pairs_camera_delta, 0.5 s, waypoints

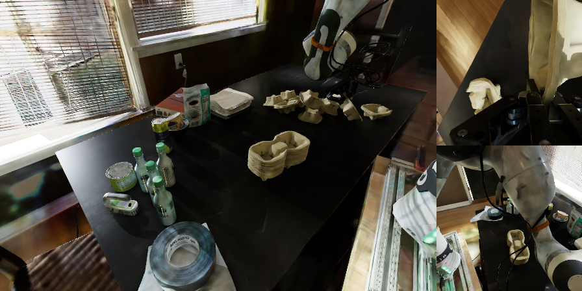R 566 -185 929, 65 66 38, -75 47 48, 5. Camera 540, -4 -81 -58

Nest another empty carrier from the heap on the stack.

position x=-201 y=+6 z=-12 rotation rx=+15.2 ry=+5.6 rz=+28.7 grip=-5
